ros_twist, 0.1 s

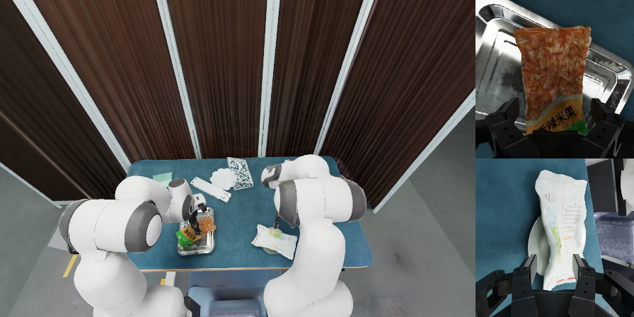R 355 -244 73, -57 24 -78, -72 31 62, 44. L 366 167 52, -18 -9 -98, -88 -44 20, 85. Camera -95 -58 1118, 65 0 -76, -4 -100 -3

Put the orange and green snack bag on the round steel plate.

right_twist: {linear: {x: -0.026, y: 0.010, z: -0.040}, angular: {x: 0.00, y: 0.00, z: 0.00}}
right_gripper: {position: 0.044}
left_twist: {linear: {x: -0.013, y: -0.008, z: -0.032}, angular: {x: 0.00, y: 0.00, z: 0.00}}
left_gripper: {position: 0.085}
